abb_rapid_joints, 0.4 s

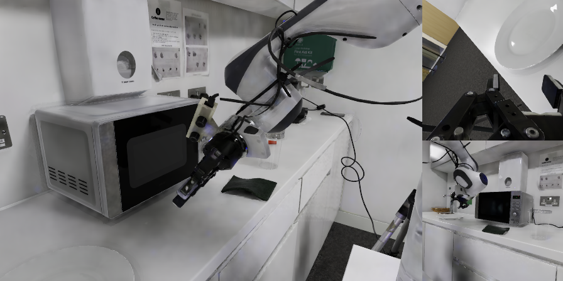R joints -5 -17 7 -150 78 112 101, 419 224 138, 10 90 -42, 59 -40 -70, 56. Camera 96 588 395, 55 -79 -29, -82 -57 0
MoveAbsJ [-4.9,-16.5,7.5,-149.7,77.9,111.9,101.4], vmax, fine, tool0;
g_MoveTo 55.5;

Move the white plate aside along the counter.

MoveAbsJ [0.3,-10.9,13.5,-153.6,104.8,125.7,125.6], vmax, fine, tool0;
g_MoveTo 49.6;
